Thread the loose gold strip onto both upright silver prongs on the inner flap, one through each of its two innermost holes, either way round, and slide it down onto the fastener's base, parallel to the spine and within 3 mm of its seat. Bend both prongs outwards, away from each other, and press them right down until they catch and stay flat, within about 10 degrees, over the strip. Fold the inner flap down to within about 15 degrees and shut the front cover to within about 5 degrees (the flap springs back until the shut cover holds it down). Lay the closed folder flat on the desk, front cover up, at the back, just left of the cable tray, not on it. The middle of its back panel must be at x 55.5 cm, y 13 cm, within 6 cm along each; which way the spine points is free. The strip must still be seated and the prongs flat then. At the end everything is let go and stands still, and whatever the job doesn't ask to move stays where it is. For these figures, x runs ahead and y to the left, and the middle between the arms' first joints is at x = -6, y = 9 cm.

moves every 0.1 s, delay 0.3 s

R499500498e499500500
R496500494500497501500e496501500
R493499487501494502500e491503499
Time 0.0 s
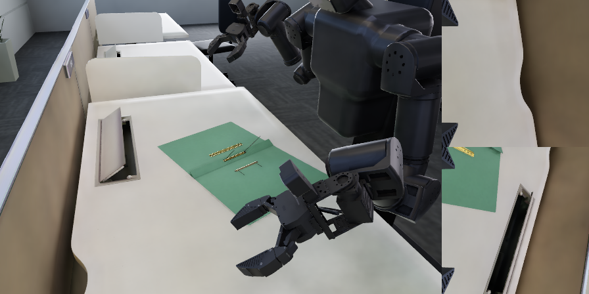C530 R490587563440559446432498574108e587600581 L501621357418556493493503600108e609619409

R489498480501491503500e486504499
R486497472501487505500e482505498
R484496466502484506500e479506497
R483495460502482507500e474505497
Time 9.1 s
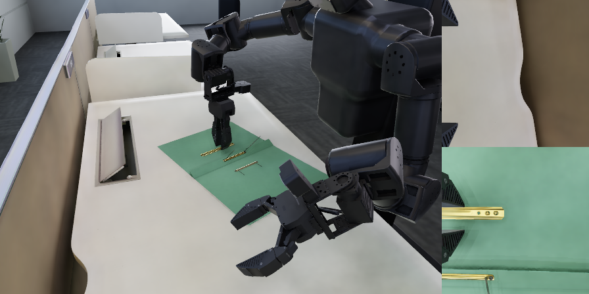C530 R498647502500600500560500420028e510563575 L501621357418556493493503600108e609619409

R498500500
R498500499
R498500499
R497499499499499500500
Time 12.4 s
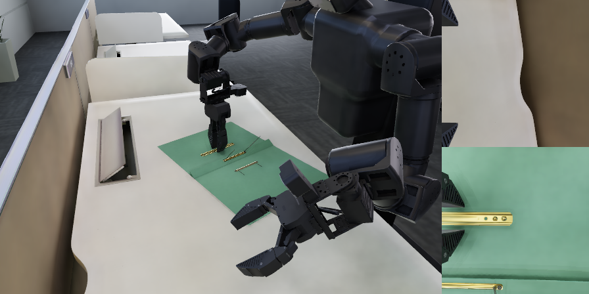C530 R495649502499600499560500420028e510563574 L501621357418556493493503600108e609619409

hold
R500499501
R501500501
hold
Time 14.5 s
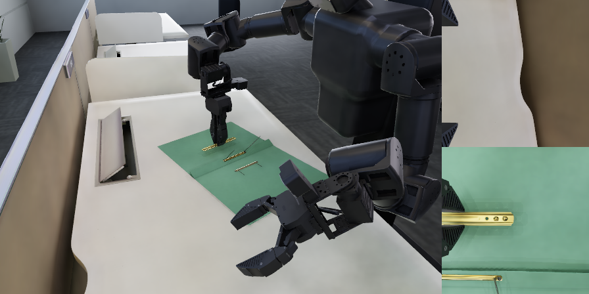C530 R496639502498600502560503420016e509560574 L501621357418556493493503600108e609619409

R525471481509493512500e482481472
R525471481509492512500e477461465
R521470484510492513500
R519470485510492514500
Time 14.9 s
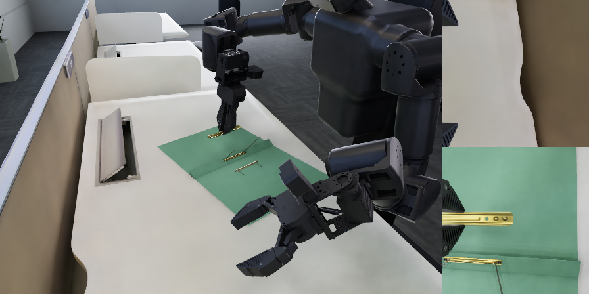C530 R504627496483598514563522425016e504554566 L501621357418556493493503600108e609619409

R510481491506495509500e491458465
R501492498502497504500e498479487
R498498501
hold
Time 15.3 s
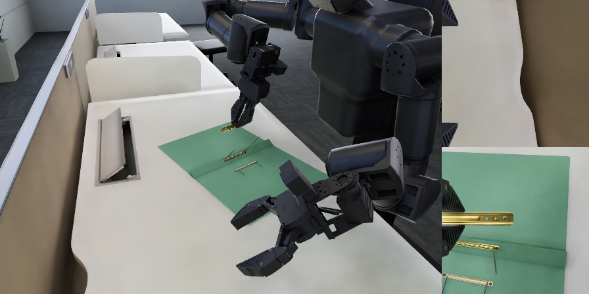C530 R512617490466591522565540435016e498540553 L501621357418556493493503600108e609619409

hold
hold
R504502497
R509504494
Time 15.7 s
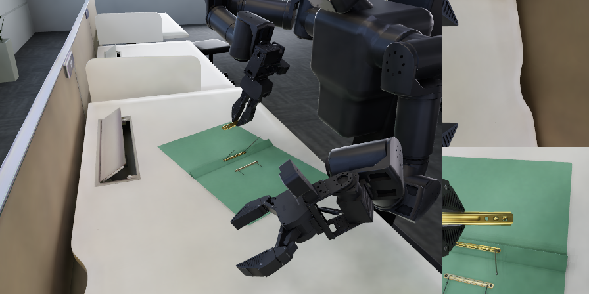C530 R511616491466591523564540435016e497536550 L501621357418556493493503600108e609619409

R512506492e498487481
R512507492e499482479
R507504494
R508504495
R509504495e501484482
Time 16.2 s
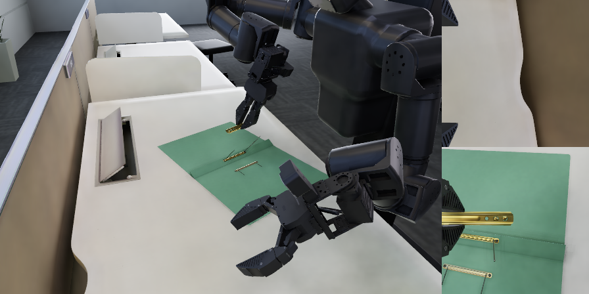C530 R515619488466591522565540435016e497534546 L501621357418556493493503600108e609619409

R509505495e502479480
R504502496
R505503496
R507504496e503484483
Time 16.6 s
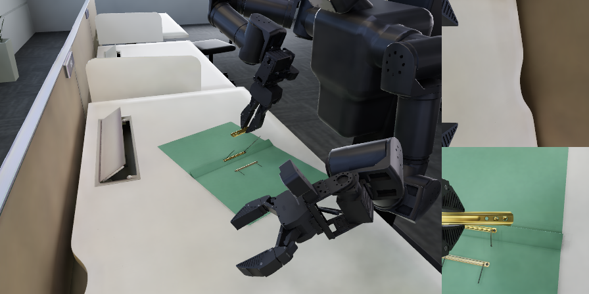C530 R519620485466591522565540435016e497529539 L501621357418556493493503600108e609619409

R507504497e505479482
R501500498
R501502498
R503504498e504489488
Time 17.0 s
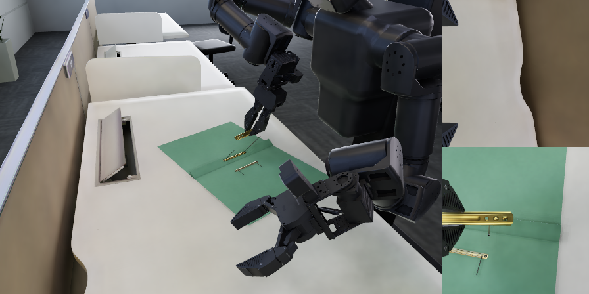C530 R522622484466591522565540435016e498524534 L501621357418556493493503600108e609619409

R503504498e505487487
R500502499
R501502499
R502503498
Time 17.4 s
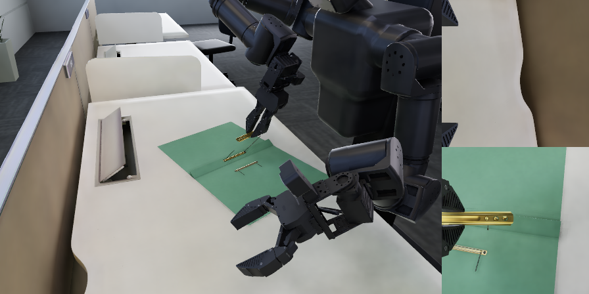C530 R523623483466591522565540435016e499520530 L501621357418556493493503600108e609619409

R502503498
R502503498e502496493
R501503498e502495493
R499501499
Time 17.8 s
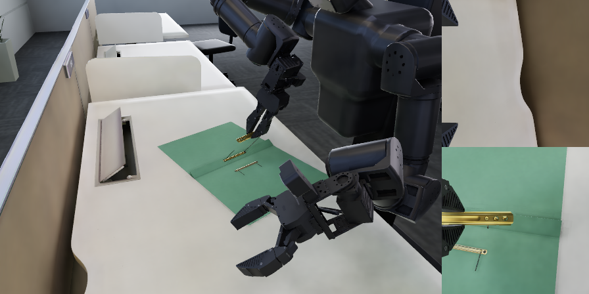C530 R523624483466591523565540435016e500518528 L501621357418556493493503600108e609619409

R500501499
R501502498
R501502498
R501503498
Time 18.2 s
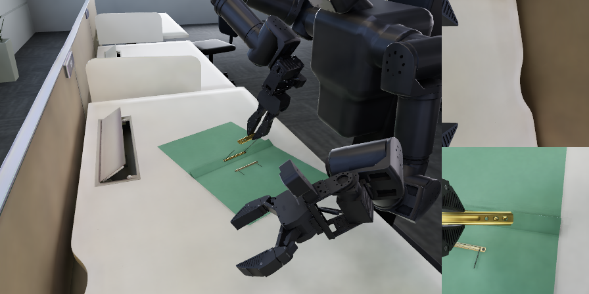C530 R524625482466591523565540435016e500518526 L501621357418556493493503600108e609619409

R501503498
R501503498
R501502498
R501502498
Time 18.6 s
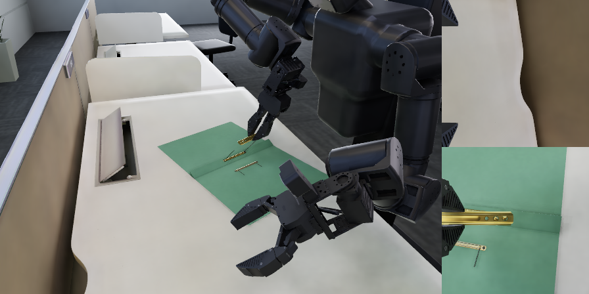C530 R524625482466591523565540435016e500518525 L501621357418556493493503600108e609619409

R501502499
hold
hold
hold
